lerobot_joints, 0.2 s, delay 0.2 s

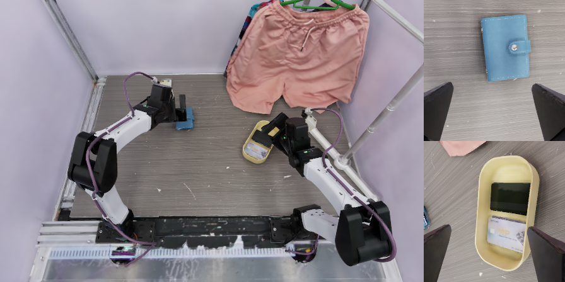R joints 12 62 34 -7 8 49, 320 -233 125, 81 3 -58, -37 -74 -56, 90. L joints -21 101 70 -15 -9 -18, 431 154 106, 69 -10 -71, -4 -99 11, 90. Camera -175 -11 949, 50 1 -87, -1 -100 -2
{"right_j1.pos": 11.7, "right_j2.pos": 62.3, "right_j3.pos": 33.6, "right_j4.pos": -7.0, "right_j5.pos": 8.2, "right_j6.pos": 49.4, "right_grip.pos": 100, "left_j1.pos": -21.0, "left_j2.pos": 100.6, "left_j3.pos": 70.1, "left_j4.pos": -15.5, "left_j5.pos": -9.3, "left_j6.pos": -17.9, "left_grip.pos": 100}

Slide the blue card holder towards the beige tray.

{"right_j1.pos": 11.7, "right_j2.pos": 62.3, "right_j3.pos": 33.6, "right_j4.pos": -7.0, "right_j5.pos": 8.2, "right_j6.pos": 49.4, "right_grip.pos": 100, "left_j1.pos": -24.1, "left_j2.pos": 112.7, "left_j3.pos": 86.1, "left_j4.pos": -30.8, "left_j5.pos": -13.5, "left_j6.pos": -23.0, "left_grip.pos": 100}
